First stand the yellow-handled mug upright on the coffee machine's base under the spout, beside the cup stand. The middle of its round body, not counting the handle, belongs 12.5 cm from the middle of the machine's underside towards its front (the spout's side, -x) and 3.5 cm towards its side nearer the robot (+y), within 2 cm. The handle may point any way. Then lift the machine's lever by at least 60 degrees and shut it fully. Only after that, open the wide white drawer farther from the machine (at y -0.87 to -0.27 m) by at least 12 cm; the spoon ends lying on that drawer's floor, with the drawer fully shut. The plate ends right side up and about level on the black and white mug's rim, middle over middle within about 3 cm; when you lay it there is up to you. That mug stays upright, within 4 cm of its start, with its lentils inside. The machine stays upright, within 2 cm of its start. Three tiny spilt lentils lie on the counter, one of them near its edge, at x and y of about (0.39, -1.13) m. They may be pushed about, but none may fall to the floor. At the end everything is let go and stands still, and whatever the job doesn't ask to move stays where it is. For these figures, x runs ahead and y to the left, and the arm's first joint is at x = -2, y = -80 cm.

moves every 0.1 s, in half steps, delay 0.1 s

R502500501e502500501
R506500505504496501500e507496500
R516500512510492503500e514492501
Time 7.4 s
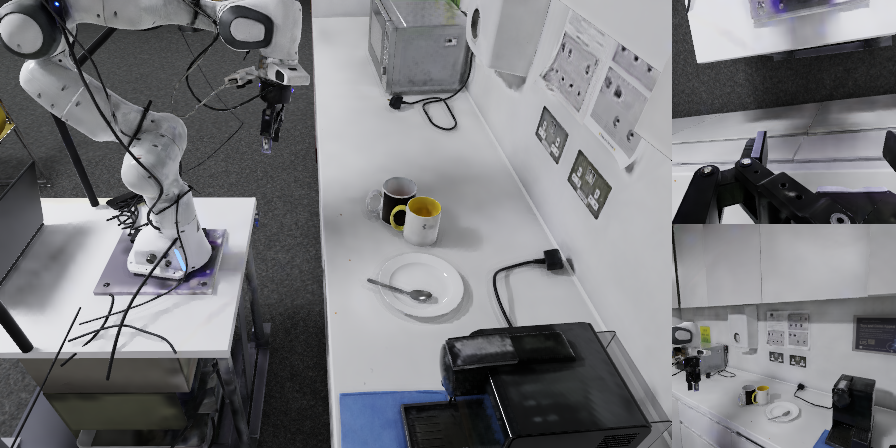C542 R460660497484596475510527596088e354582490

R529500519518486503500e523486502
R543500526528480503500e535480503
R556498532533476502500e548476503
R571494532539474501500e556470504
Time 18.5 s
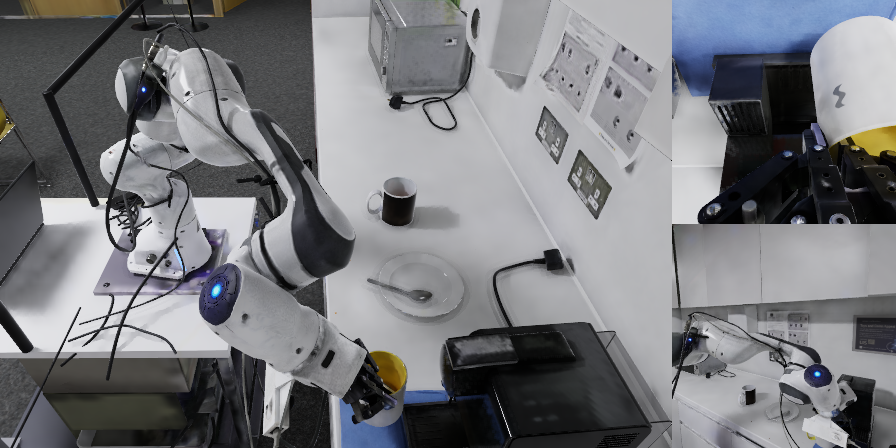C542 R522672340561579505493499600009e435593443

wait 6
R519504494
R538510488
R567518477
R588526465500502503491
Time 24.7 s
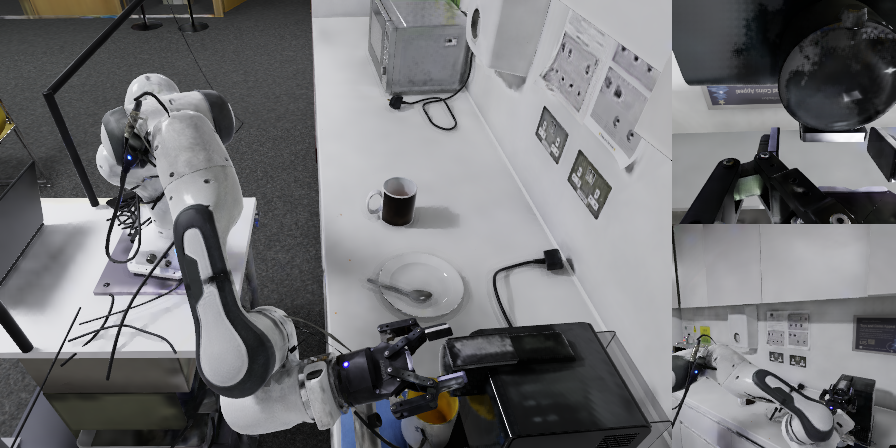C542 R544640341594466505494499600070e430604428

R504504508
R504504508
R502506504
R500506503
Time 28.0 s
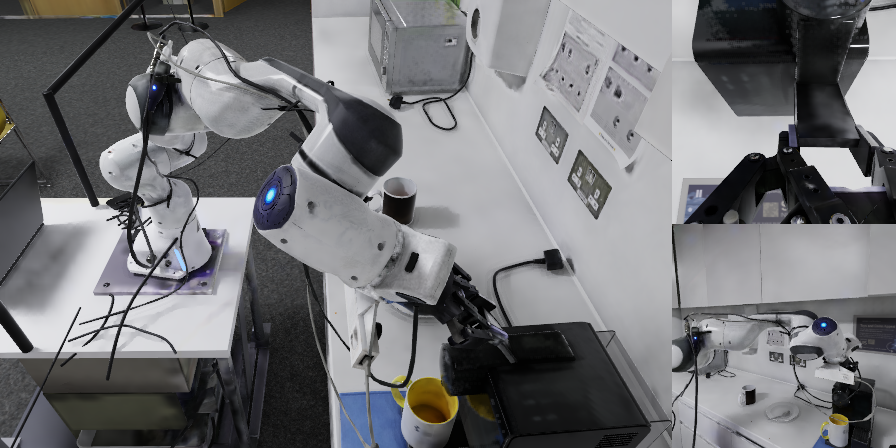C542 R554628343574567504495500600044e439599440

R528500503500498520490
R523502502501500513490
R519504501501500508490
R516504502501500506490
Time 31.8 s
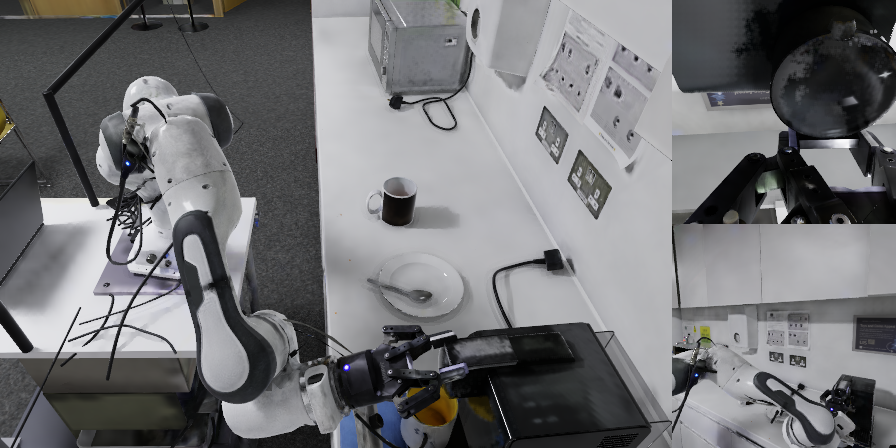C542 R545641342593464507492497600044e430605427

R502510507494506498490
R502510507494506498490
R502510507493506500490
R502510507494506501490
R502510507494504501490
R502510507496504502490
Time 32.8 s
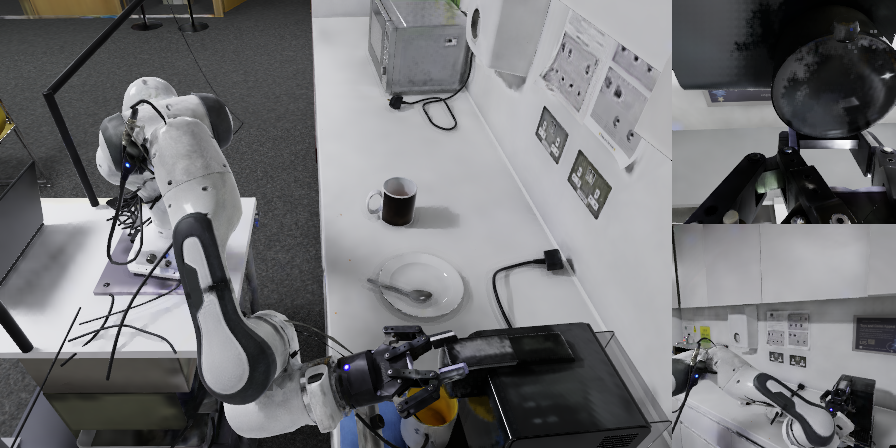C542 R545641342593463506493498600044e429606426

R502504507495502506536
R502502507497502508536
R502490507498500509529
R481474506498498509520
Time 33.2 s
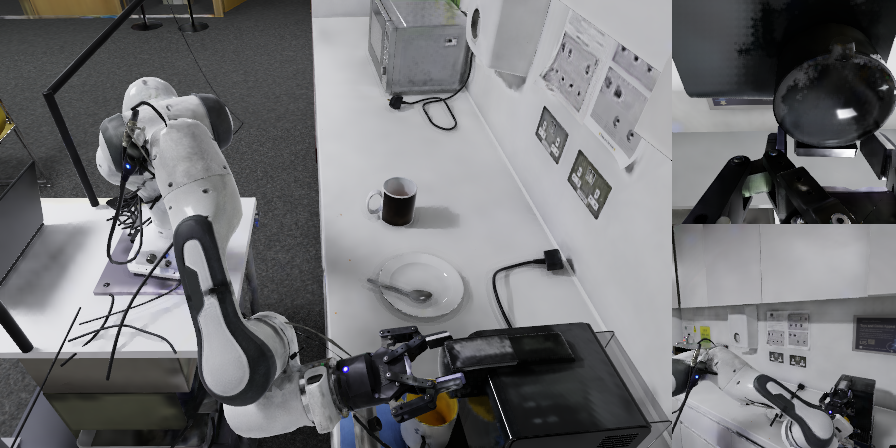C542 R544645341594465504495499600069e429605426

R459466505498498509511
R430460511497496528500
R410452521497496545500
R416454577497492565480
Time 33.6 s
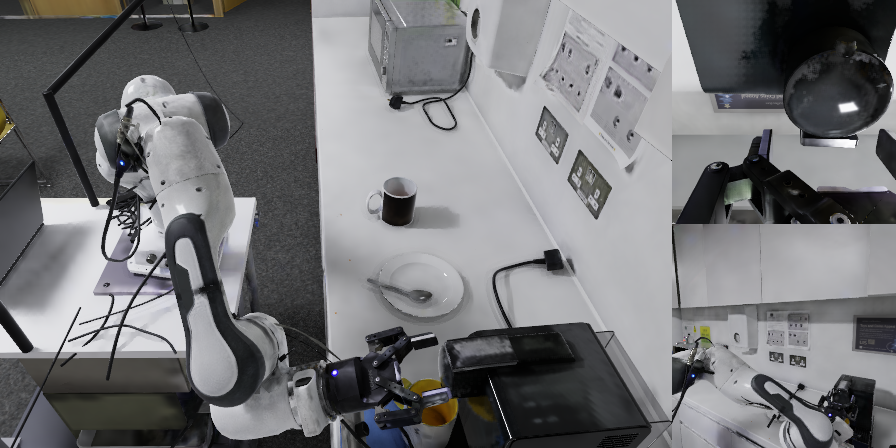C542 R537646340596473505495501600080e426601430

R427456633497492578480
R447466690497490585482
R459476728496492589492
R460486744496492589500
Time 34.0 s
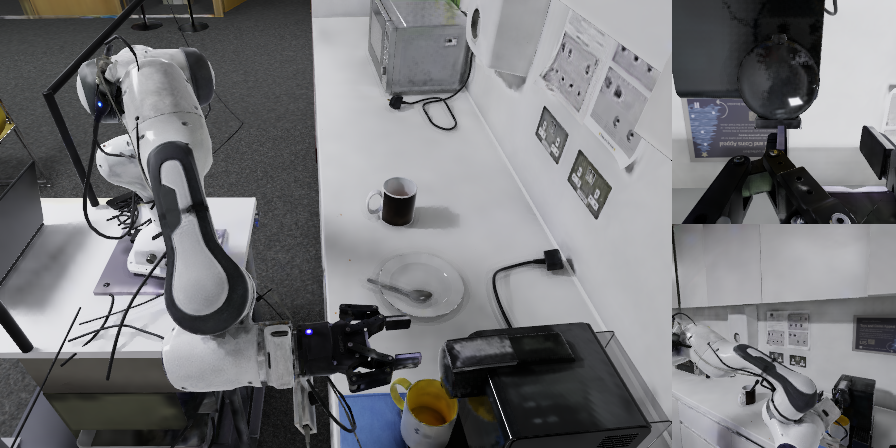C542 R530646357598512512487503599060e419585446

R454490744495494591500
R447494737493496584500
R444494727491496580500
R443496722488498571500
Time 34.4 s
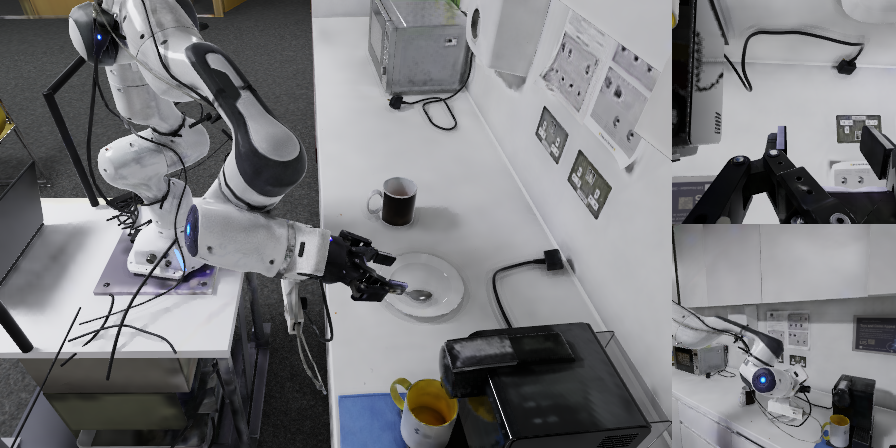C542 R527649392581555518478499598060e409573470

R444498714484498563500
R444500707479498552500
R445500703477498545500
R443500699474496535500
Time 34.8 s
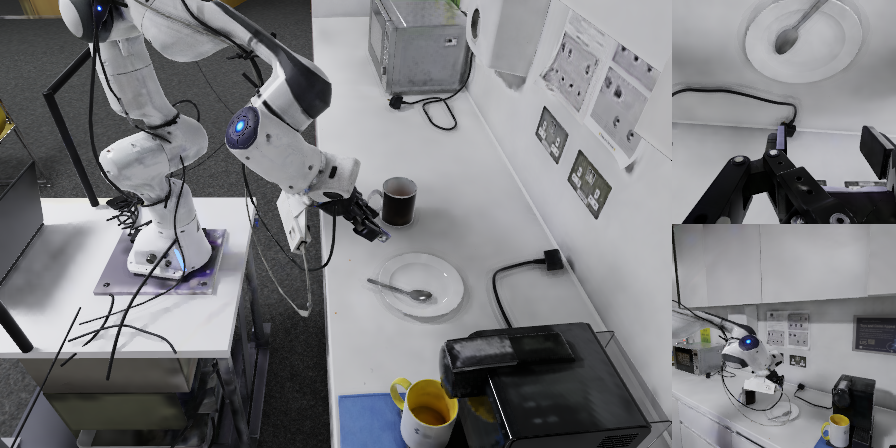C542 R522654425558579519470499595060e398571488

R445500696471496529500
R445502693470494517500
R444502690469494512500
R444504687468492503500
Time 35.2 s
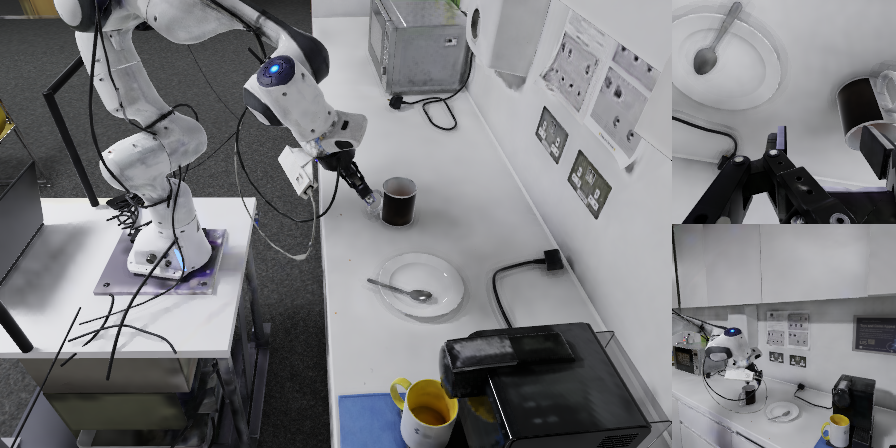C542 R516658457544588516460504592060e386573503

R445502686465490497500
R446502684464488491500
R448502685462486487500
R451502685465486484500
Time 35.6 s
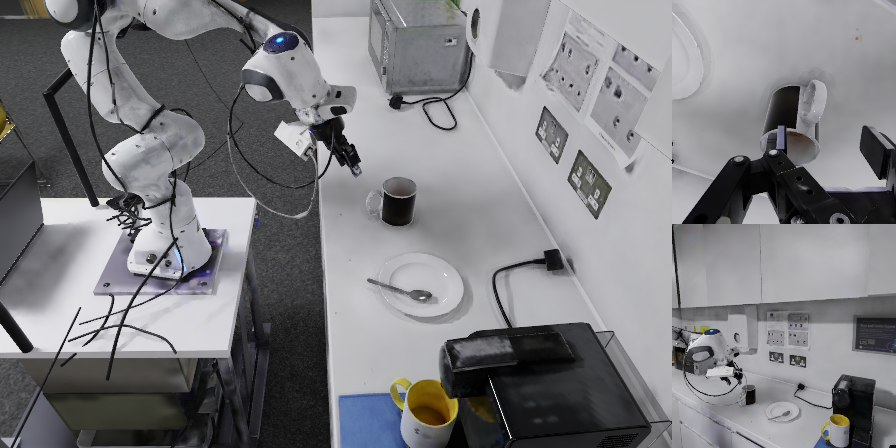C542 R508664488540591508448516584060e371580513

R453500684466486482500
R458500685469484482500
R463500689470484480500
R466506688472482477500
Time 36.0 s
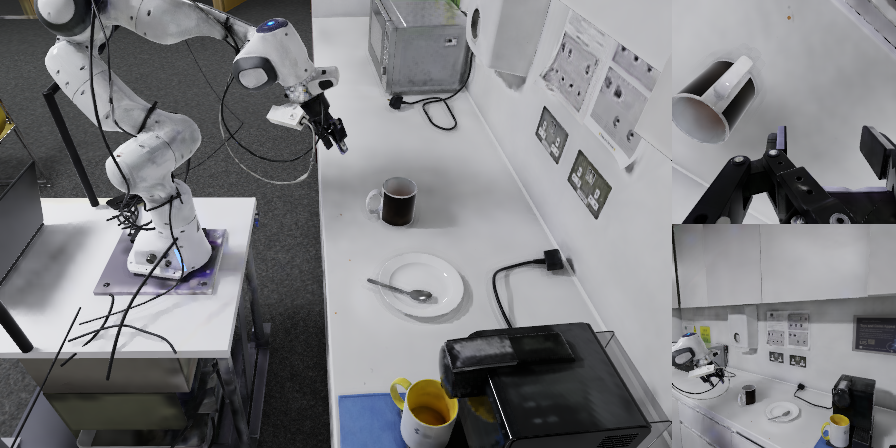C542 R500669517542591498437530572060e358588518

R466514691473480475500
R464526690473476473500
R463538692473472470500
R461554678473468465500
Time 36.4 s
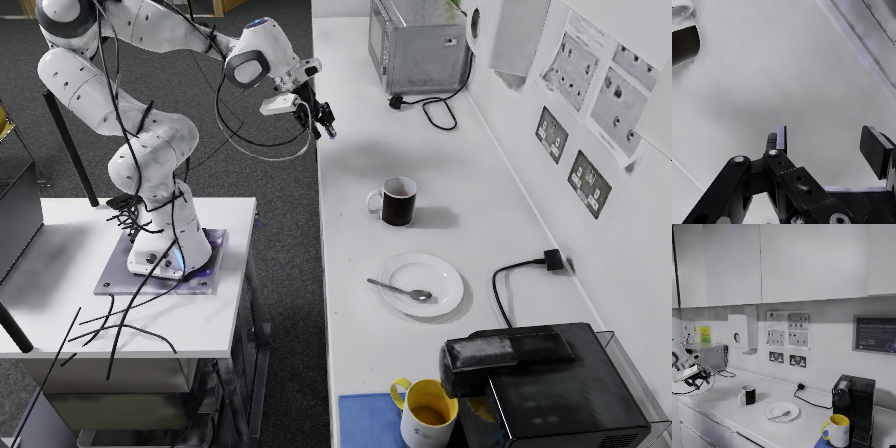C542 R493678544549586491430546555060e351595521

R459564666474466461500
R458578645475464457500
R460588632476462452500
R461598620477460451500
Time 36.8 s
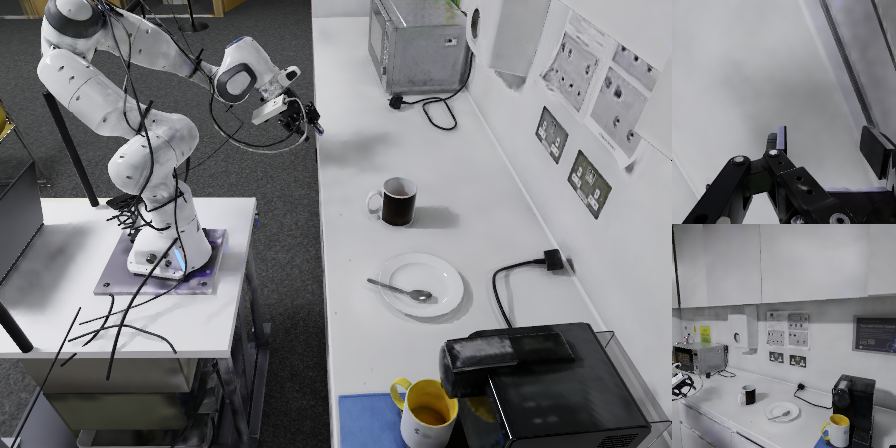C542 R483694566563577491428563531060e346604526

R460606615478460449500
R465602608481460449500
R468598603482462450500
R482574589489470457500
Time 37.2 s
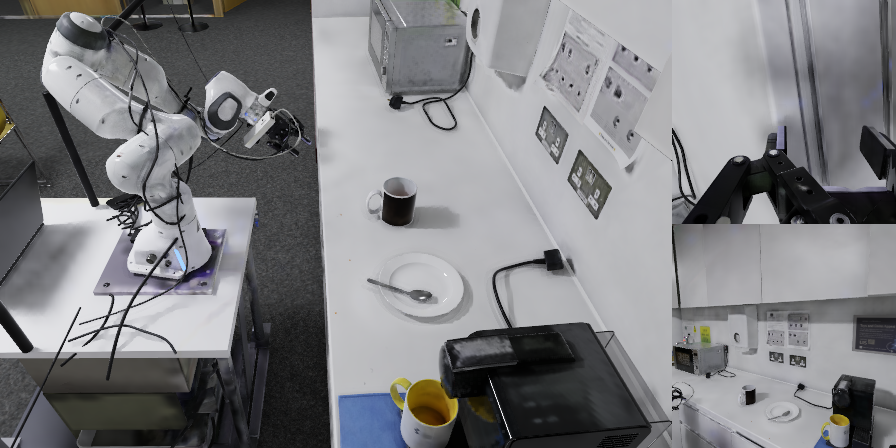C542 R474713578577563497437577505060e339619532

R492552578495476464500
R504520562503486472500
R508500553509492482500
R506490546514496488500
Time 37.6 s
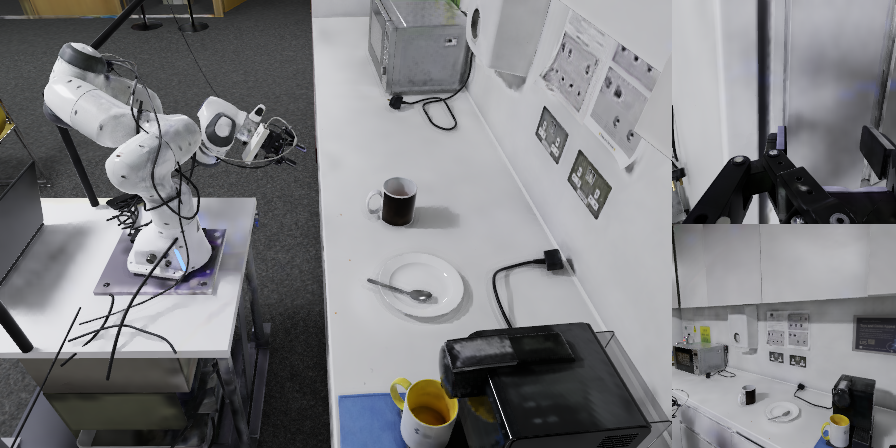C542 R473721583585553500447584492060e333635534

R499488542516498492500
R496490539516498495500
R496490539515498496500
R496492532511498496500
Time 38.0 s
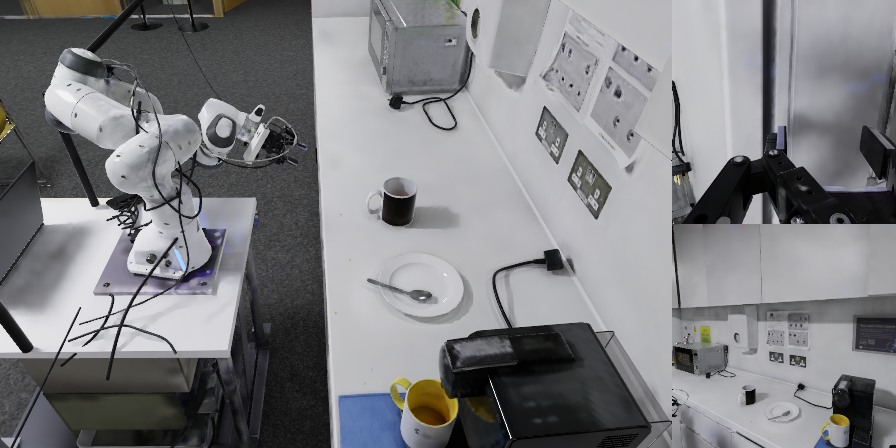C542 R473720585586552502448585494060e333638534

R500492520508500496500
R502494511505500496500
R502494504
R501496498
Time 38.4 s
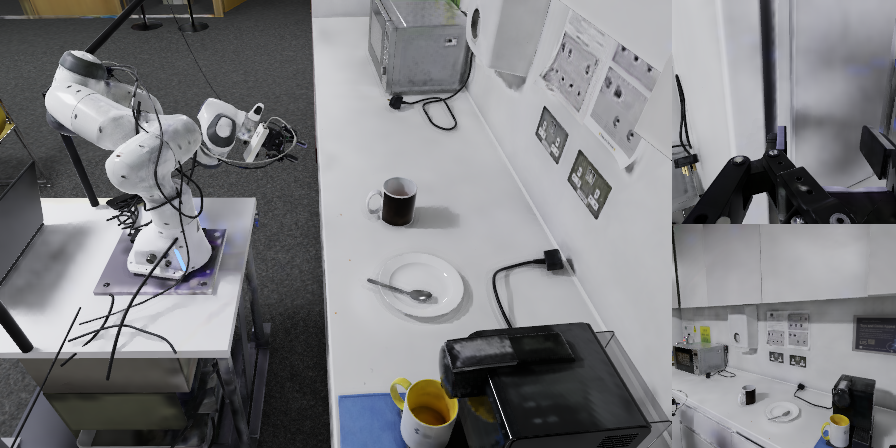C542 R473720588586550504450586498060e332640534

R500498497
hold
R497498498
R497498498
R497498498
hold
R498500496
R499500494
R499500494
R498500496
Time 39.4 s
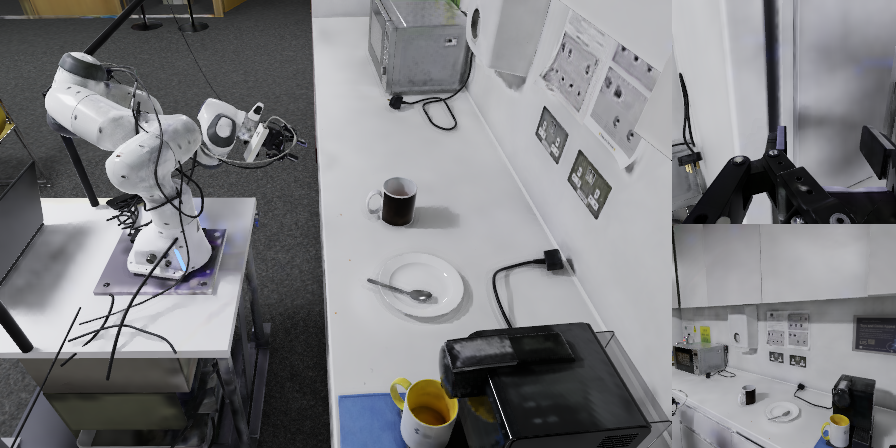C542 R473719588587550505450587498060e332641534

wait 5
R517516500
R536530502
R555544503
R568554508
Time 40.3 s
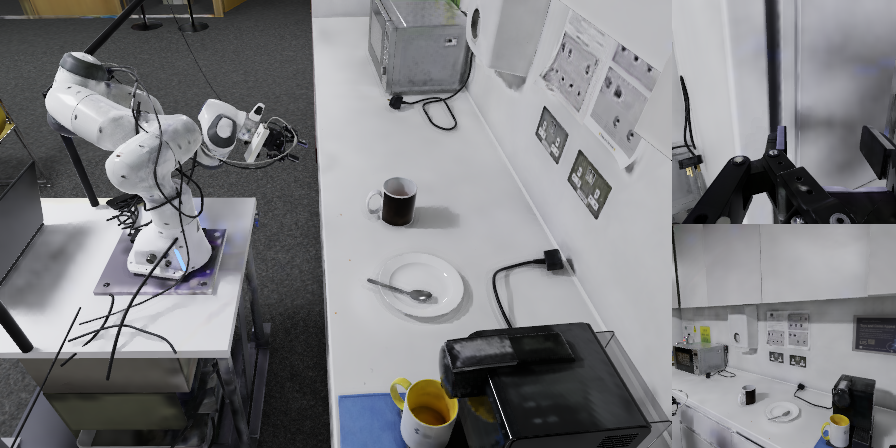C542 R476720587587550504451587498060e334641537

R568550513
R561542515
R550532517
R541528518
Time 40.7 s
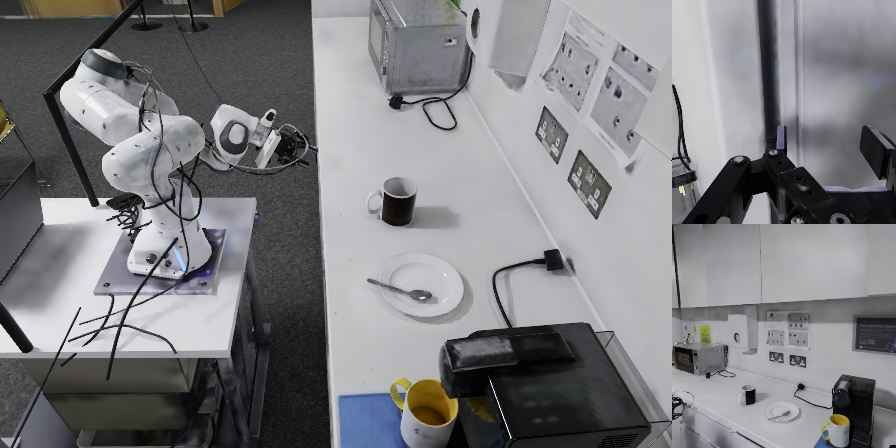C542 R485725586586550503450586500060e342642545

R527524517497494500500
R519518514497494498500
R513522512497494498500
R511526513497494498500
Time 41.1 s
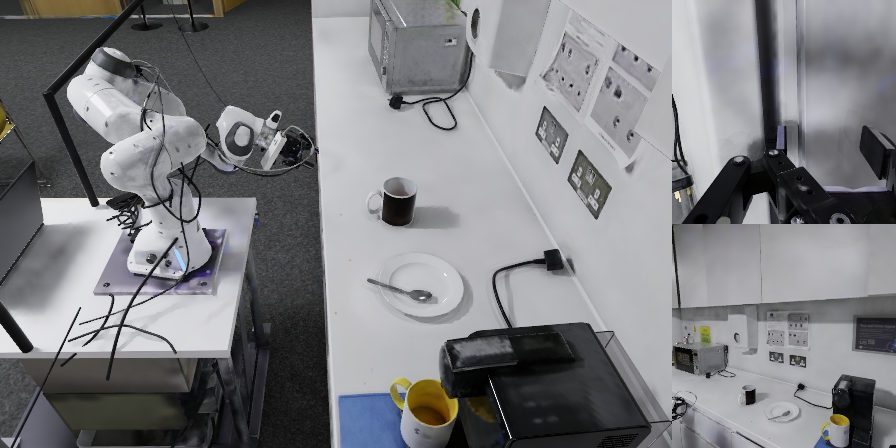C542 R487726587586551503449586500060e345642548

R510532510497494498500
R512534511
R513534509
R516532509
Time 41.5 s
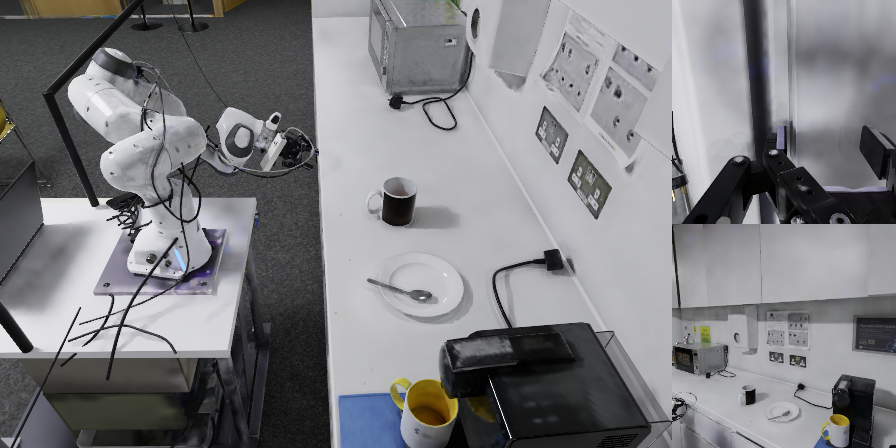C542 R486729587586551504449586498060e345643548

R511528508
R508524509
R501522508
R494524508
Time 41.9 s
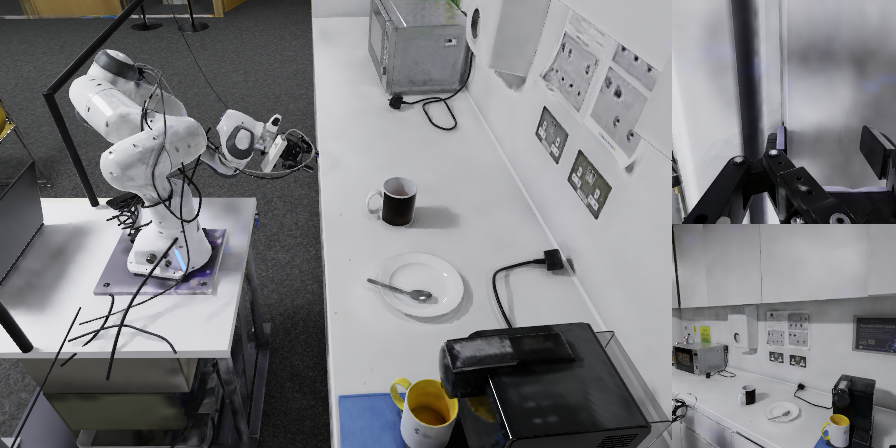C542 R486730587586551504449586497060e345644548

R481524509501498498500
R470524507500498500500
R446524505500498517500
R426524503499498532500
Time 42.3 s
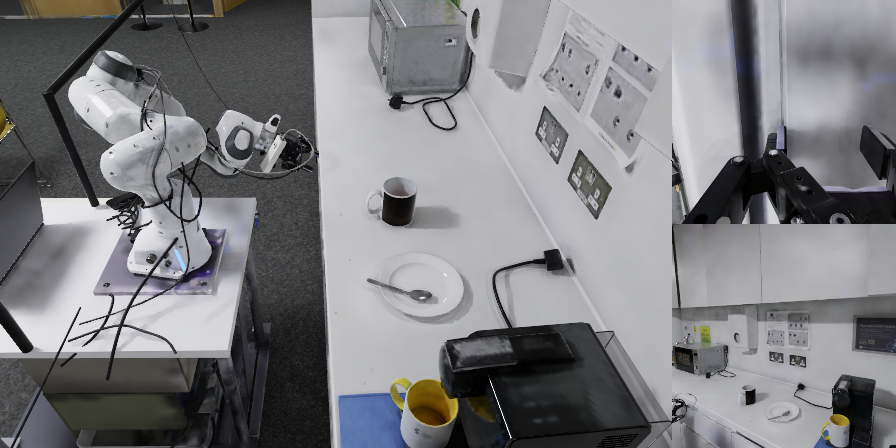C542 R485730588586551505449586497060e345641547

R405520497496500552500
R390510494495500568500
R380498491493500577500
R373490491494500582500
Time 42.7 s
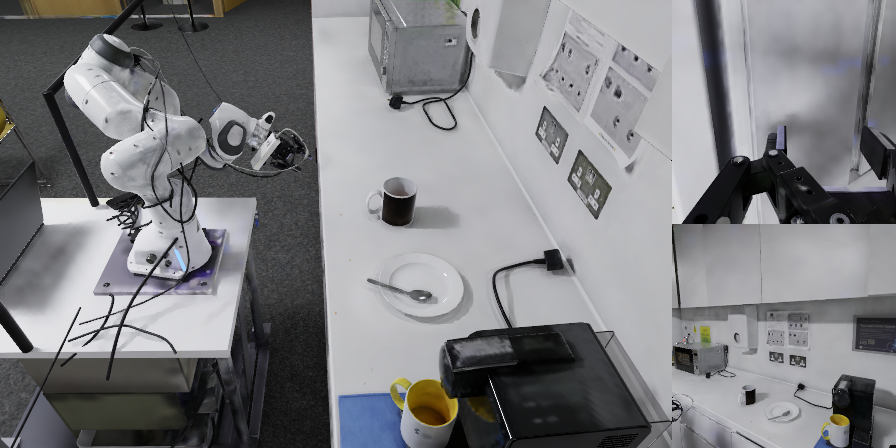C542 R472732588574567504433574497060e348625544

R371488489497500565500
R370490491498498543500
R374496489497496525500
R379500485496494509500
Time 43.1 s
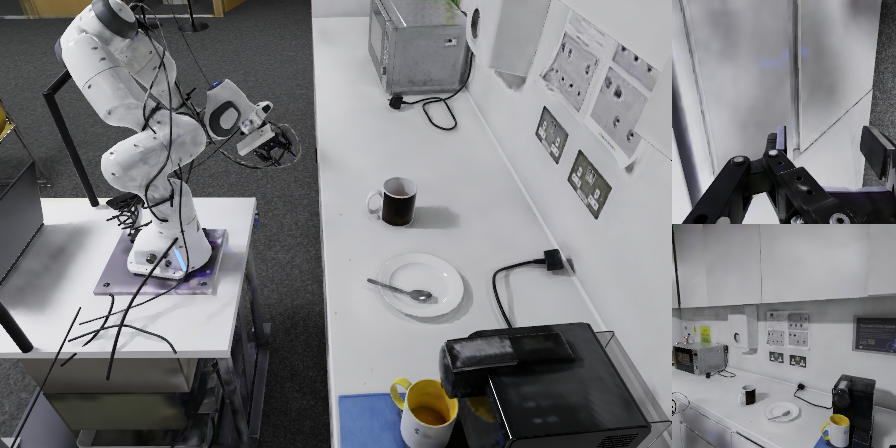C542 R455729588553585504415553498060e355603535

R401502486494496501500
R421500489
R452498492
R475496497499504494500
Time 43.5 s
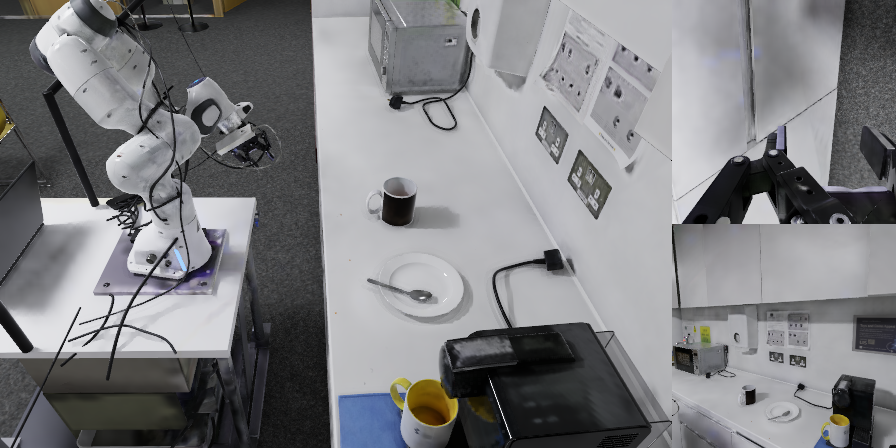C542 R439730586550586504414550494060e348600526

R498496499500504493500
R509496502500504493500
R513496502500504493500
R513496502500504493500
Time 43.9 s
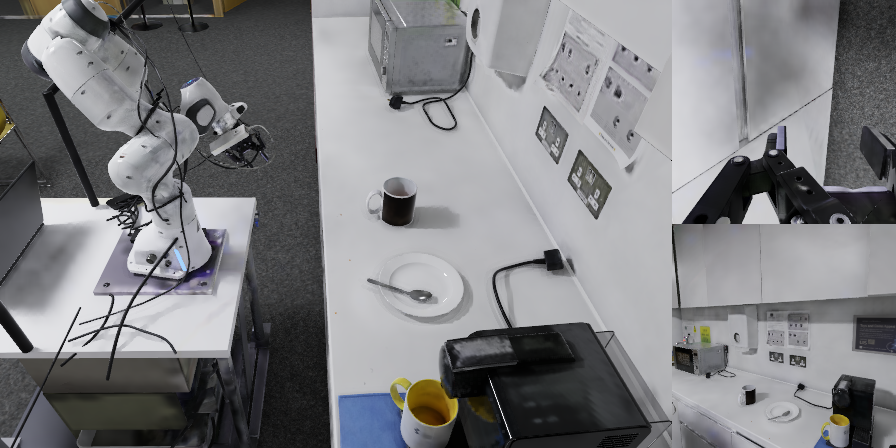C542 R437730586550586504414551494060e346600523

R512496504500504493500
R510498503500504493500
R509498504499504494500
R506498505
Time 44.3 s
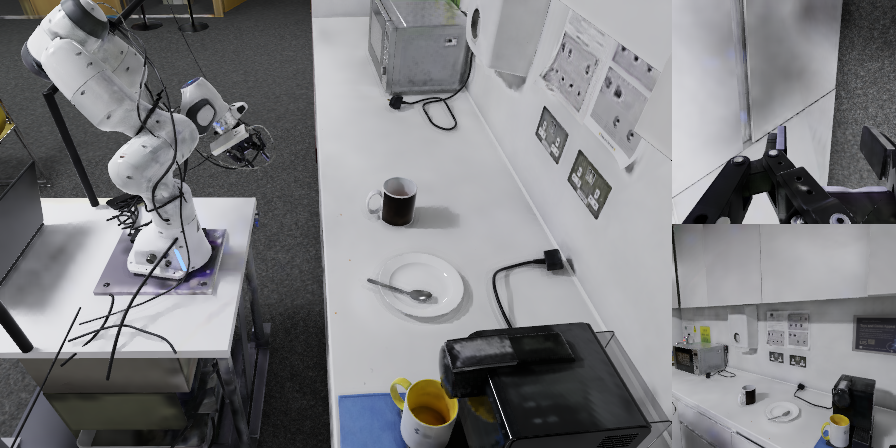C542 R438730585552585503415552495060e345601523

R502498507
R501498508
R499500504
hold
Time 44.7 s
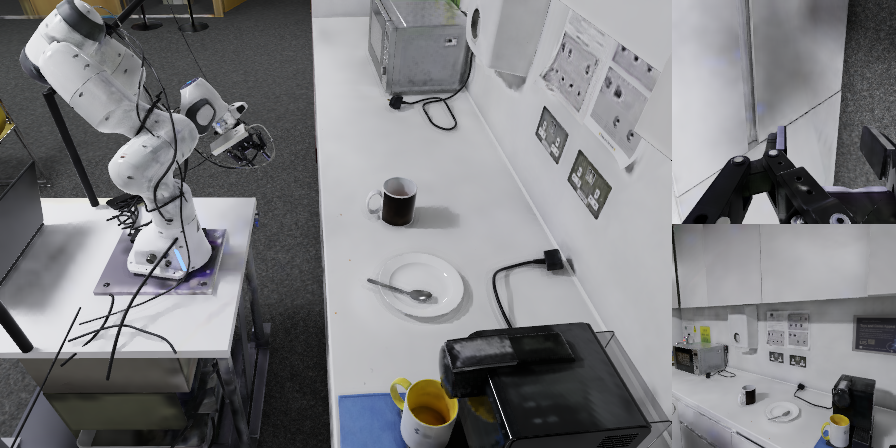C542 R439729586554584503416554495060e343603523

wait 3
R523498499501500496500
R546494502502500491500
R591488505501498478500
R630480509503498470500
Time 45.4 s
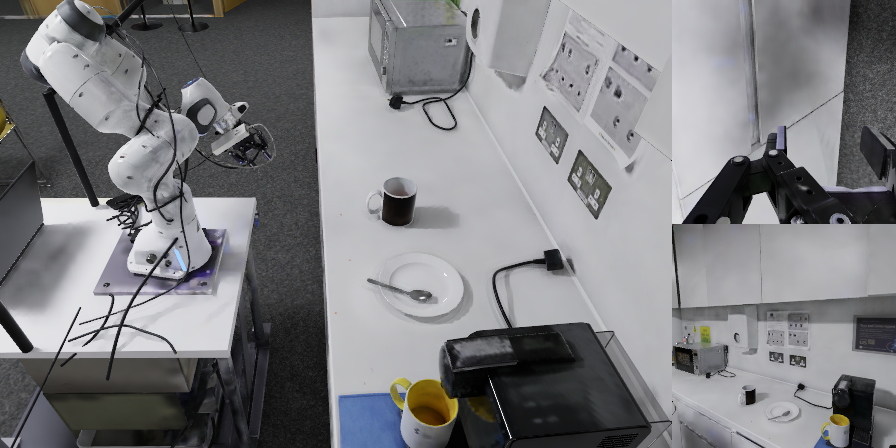C542 R442729586555583502417555497060e343605526

R657478514502496460500
R667480513500494456500
R661486514498492456500
R651492514495492459500
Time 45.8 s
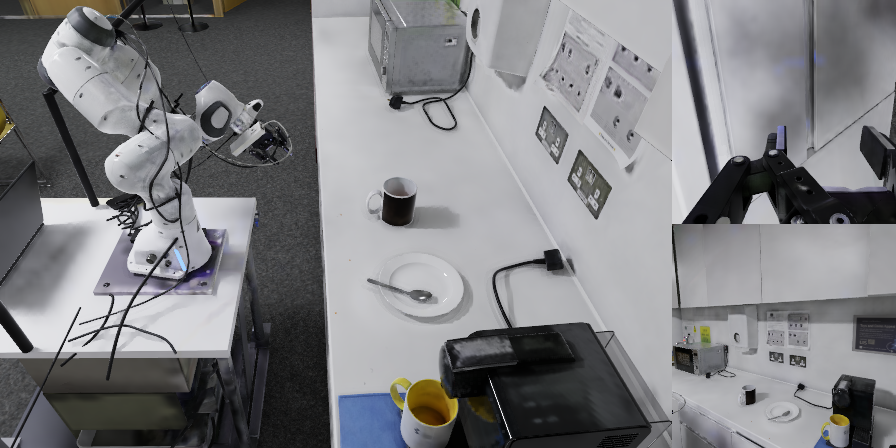C542 R464724586569572503428569501060e345614535

R624508514494492468500
R598522515495492476500
R568530515496490485500
R548530516497490490500
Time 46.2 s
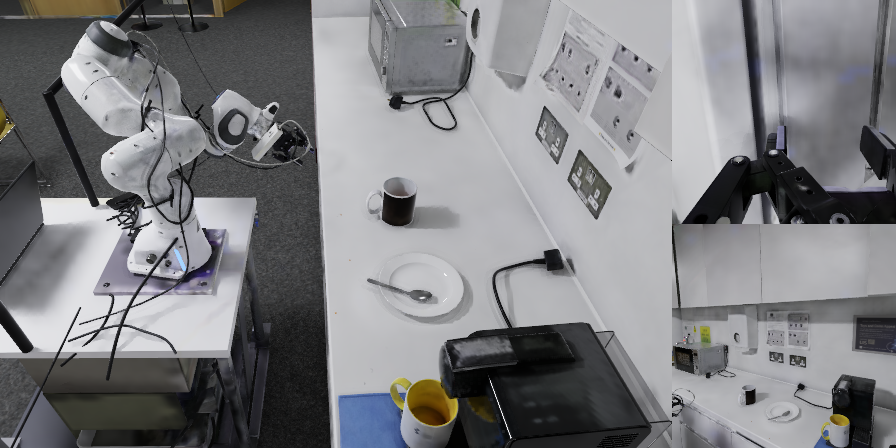C542 R481725587577563502437577500060e349624545

R532528514498492496500
R523526512498492499500
R513524512498492499500
R509522512498492499500
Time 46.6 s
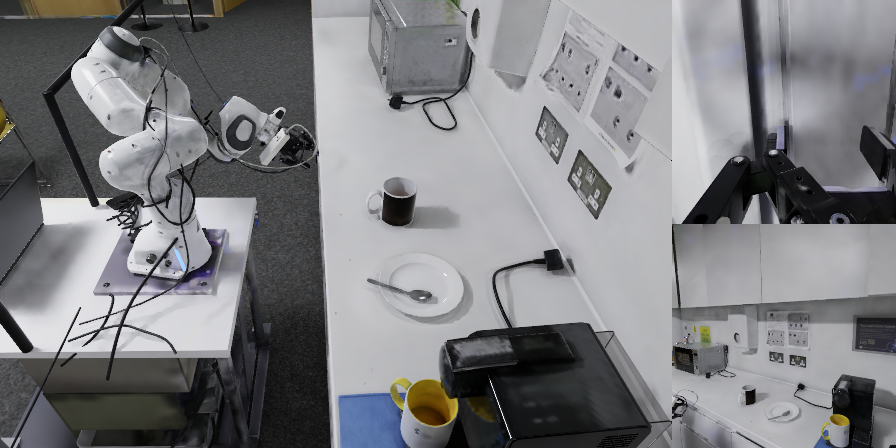C542 R485729587578562502438578500060e353629550

R504522511498490499500
R503520510500490497500
R503518510498492499500
R501516508498492499500
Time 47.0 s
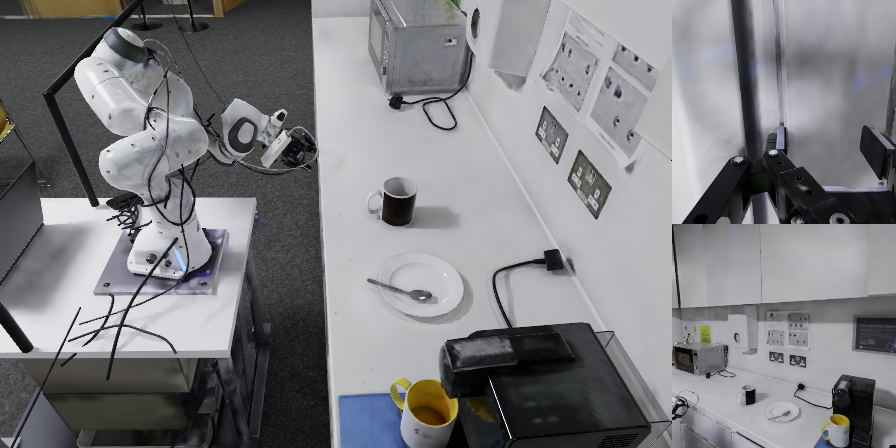C542 R485730587579562502438579499060e354630551

R498514509498494499500
R498514509498494499500
R497514508500494500500
R497514508500494500500
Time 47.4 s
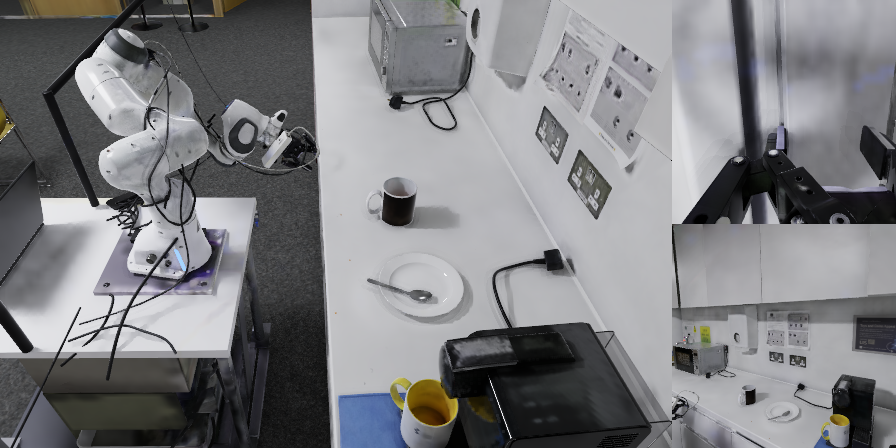C542 R486730588579561502439579498060e354630551

R497512508500494500500
R495512506
R494512505
R494510505
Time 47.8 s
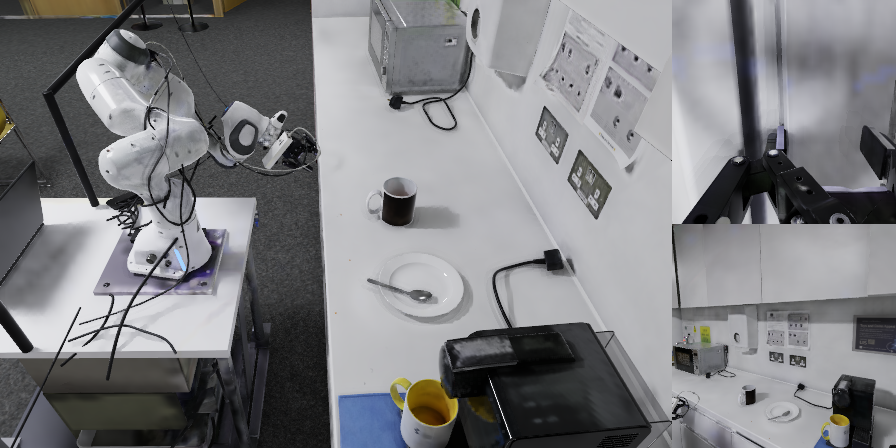C542 R486731588579561504439580498060e354631552

R492510504
R492510504
R492510504
R492510504
R492510504
R492510504
R492510504
R488512503498498506500
R485516504498498506500
R478518503498498509500
R472518504499498512500
R466518502498498513500
R460518503498498516500
R460518503498498516500
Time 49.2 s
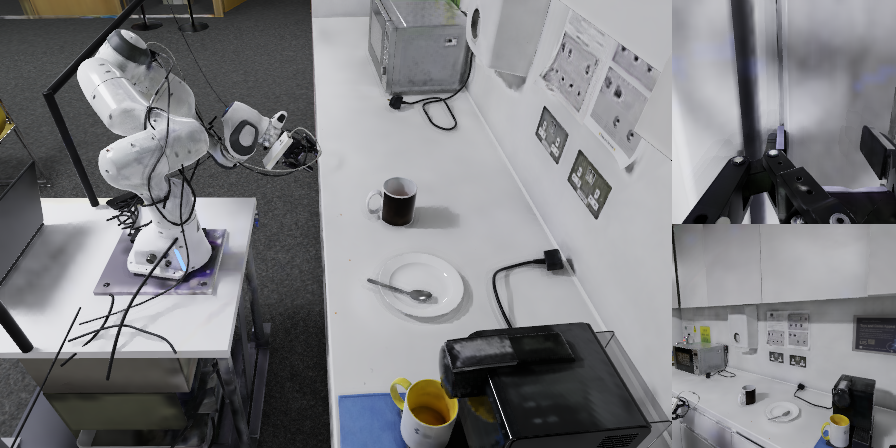C542 R486731588579561504439580497060e355631552

R460518503499498514500
R460518503499498514500
R463518503498498513500
R465518504498498513500
